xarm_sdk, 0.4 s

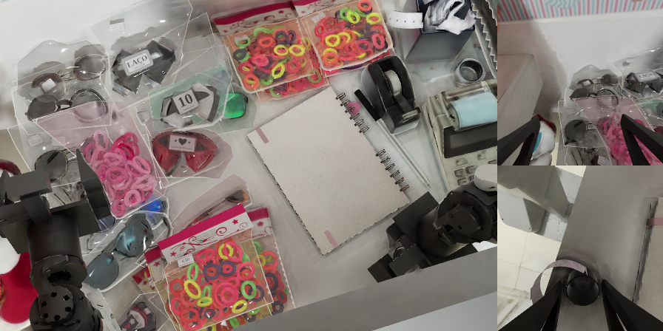R 229 -175 17, -9 25 -96, 94 34 1, 45. L 452 254 145, 94 1 -34, -1 -100 -4, 89. Camera 163 75 982, 25 -8 -96, -29 -96 0
right.set_servo_cartesian([229.3, -174.7, 16.7, 179.7, -15.3, 110.1])
right.set_gripper_position(421)
left.set_servo_cartesian([451.5, 254.2, 144.7, -173.4, -70.1, -6.7])
left.set_gripper_position(842)

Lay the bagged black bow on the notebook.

right.set_servo_cartesian([231.2, -173.4, 38.3, 179.7, -15.3, 110.0])
right.set_gripper_position(438)
left.set_servo_cartesian([452.5, 252.2, 145.6, -173.4, -70.1, -6.7])
